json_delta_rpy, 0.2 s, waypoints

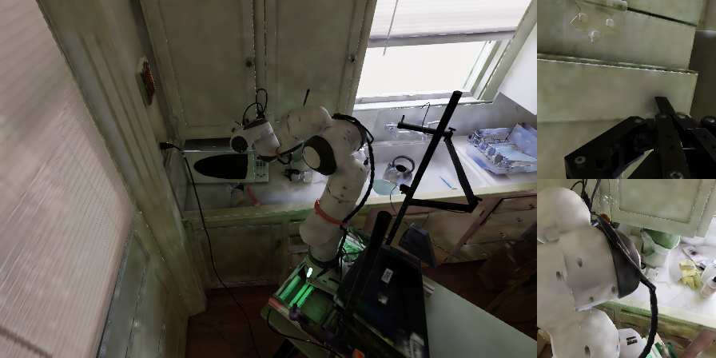R 599 -208 388, 56 -73 -39, -39 19 -90, 0. Camera -270 655 1197, 48 -55 -69, -76 -65 0

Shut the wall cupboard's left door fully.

{"arm": {"position": {"x": 15.1, "y": -12.8, "z": -7.1}, "rotation": {"roll": -0.8, "pitch": 1.6, "yaw": 0.0}}}
